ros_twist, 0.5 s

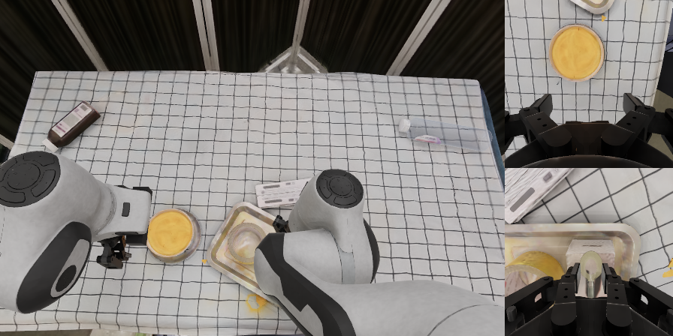R 354 -102 81, -11 6 -99, -45 -89 -1, 26. L 339 245 195, -1 0 -100, -100 -6 1, 85. Camera 241 0 858, 36 1 -93, 6 -100 1

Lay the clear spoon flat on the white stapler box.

right_twist: {linear: {x: -0.006, y: 0.001, z: 0.030}, angular: {x: 0.01, y: -0.01, z: -0.01}}
right_gripper: {position: 0.039}
left_twist: {linear: {x: 0.000, y: 0.000, z: 0.000}, angular: {x: 0.00, y: 0.00, z: 0.00}}
left_gripper: {position: 0.085}
